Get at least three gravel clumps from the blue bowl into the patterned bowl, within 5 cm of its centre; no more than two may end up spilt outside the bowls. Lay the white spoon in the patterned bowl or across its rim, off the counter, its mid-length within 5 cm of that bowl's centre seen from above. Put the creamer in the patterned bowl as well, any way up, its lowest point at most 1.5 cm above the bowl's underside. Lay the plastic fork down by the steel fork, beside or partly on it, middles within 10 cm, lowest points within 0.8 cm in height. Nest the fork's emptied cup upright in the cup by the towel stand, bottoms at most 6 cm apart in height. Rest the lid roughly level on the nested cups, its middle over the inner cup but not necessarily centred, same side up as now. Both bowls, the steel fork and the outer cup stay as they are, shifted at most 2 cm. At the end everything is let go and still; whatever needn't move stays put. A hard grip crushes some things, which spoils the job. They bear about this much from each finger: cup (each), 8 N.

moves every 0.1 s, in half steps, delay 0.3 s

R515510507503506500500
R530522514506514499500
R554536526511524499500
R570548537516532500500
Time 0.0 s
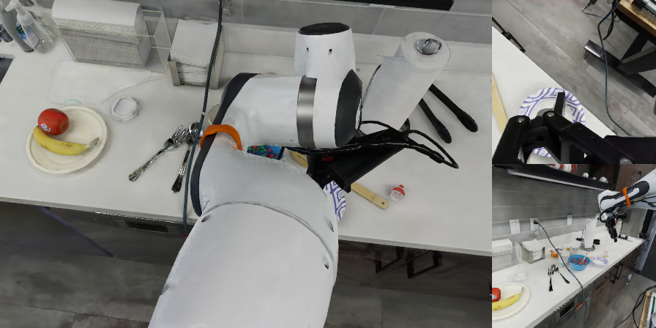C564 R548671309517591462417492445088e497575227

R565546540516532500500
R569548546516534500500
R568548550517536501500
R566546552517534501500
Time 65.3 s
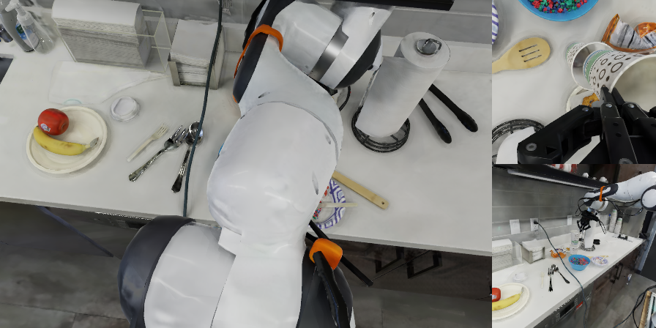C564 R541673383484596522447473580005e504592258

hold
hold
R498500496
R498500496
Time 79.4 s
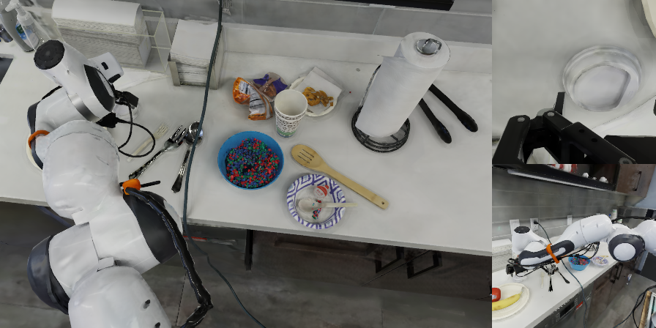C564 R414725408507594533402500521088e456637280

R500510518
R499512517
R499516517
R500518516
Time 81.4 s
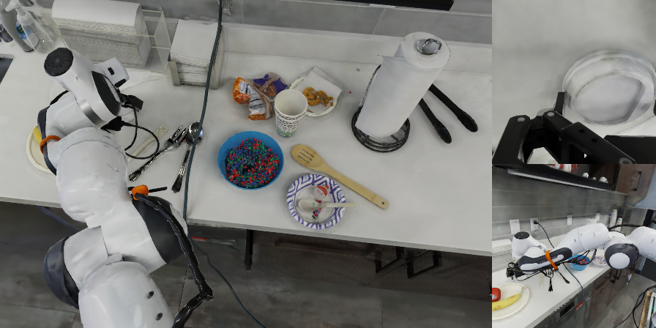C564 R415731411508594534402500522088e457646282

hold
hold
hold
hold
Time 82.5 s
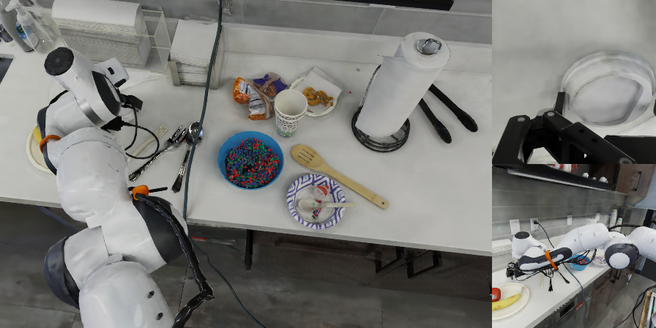C564 R415731411507594534402500521087e457646282

R502502494498500499460
R502502494498500499460
R502502494
R502502494
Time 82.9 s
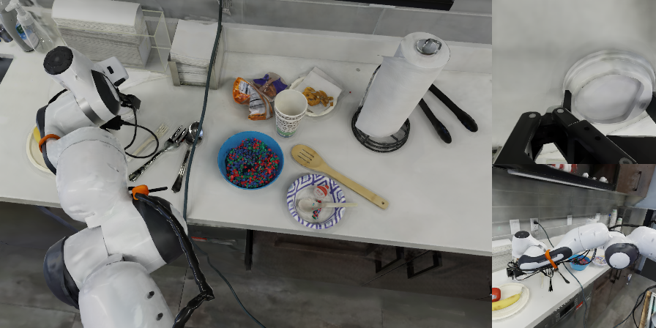C564 R415730412507594534402500521076e457646281

R502502494
R501502496
R501482496
R500464497
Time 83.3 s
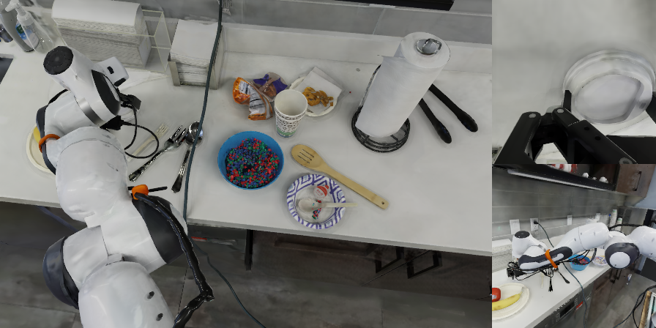C564 R415730411507594533402500521076e457645281

R510438488
R518416481
R538392464
R552376449
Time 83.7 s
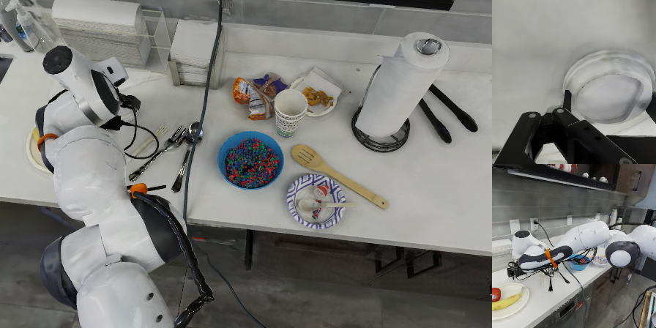C564 R415729410507594533402500521076e457642281

R566368435
R576364426
R590372421
R600380425
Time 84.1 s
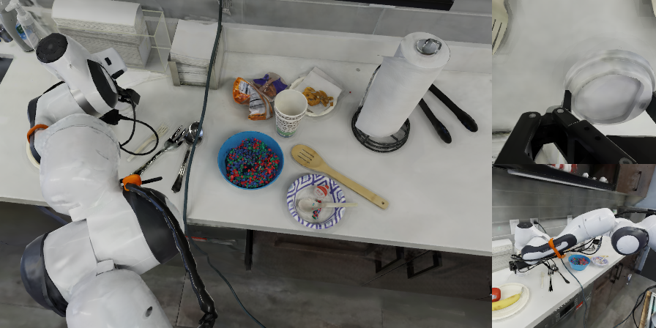C564 R419717406507594532402500521076e459627277

R603404437
R603424450
R596438462506498499490
R565456481507498501490
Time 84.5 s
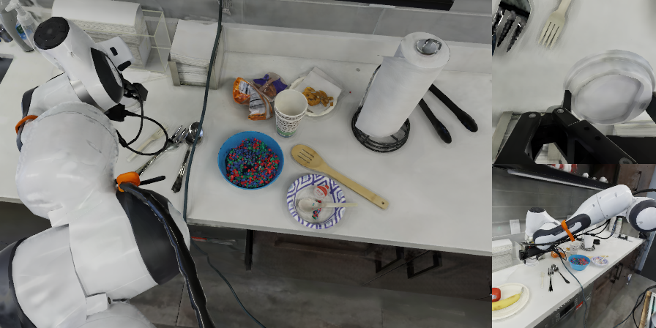C564 R431700396508595531402501522076e464606268

R564462491507498501490
R569466497507498501490
R582466500507498501490
R565466509509498502490
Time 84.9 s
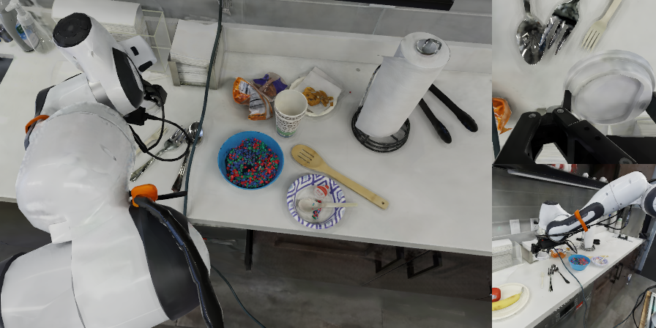C564 R444693388508595530403501522076e471595260

R568466509509498502490
R569466510509498502490
R580466509509498502490
R563468515509498502490
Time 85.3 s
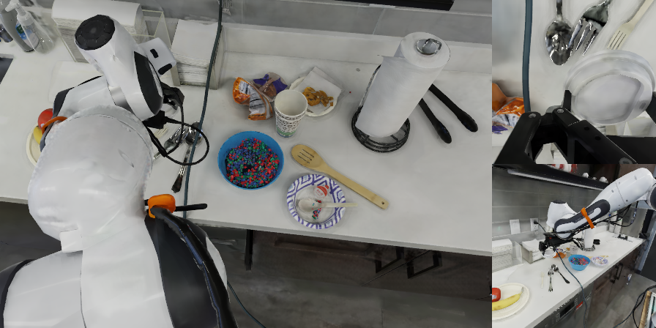C564 R456692385508595529403502522076e475590257

R569468517509498502490
R572468520509498502490
R583468522509498502490
R565468525509498502490
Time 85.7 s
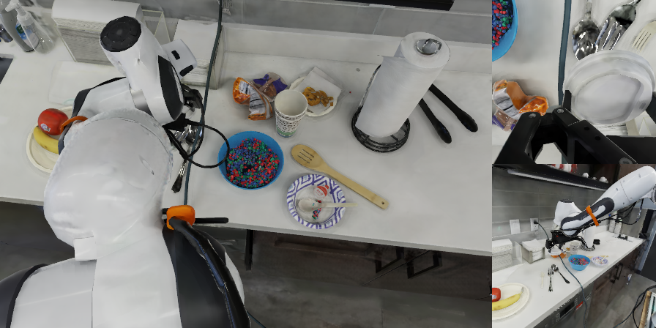C564 R467690383509595529403502522076e479588254

R570470529509498502490
R573470531510498503490
R586470534512498502490
R569472533510498500490
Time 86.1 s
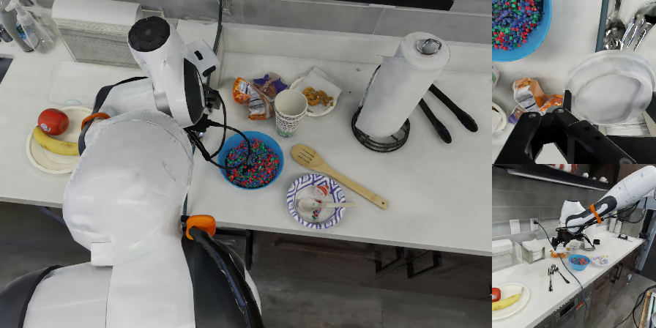C564 R478689381508595529402502522076e483586252

R572472535510498500490
R574474540510498500490
R587474543510498500490
R571474543508500499490
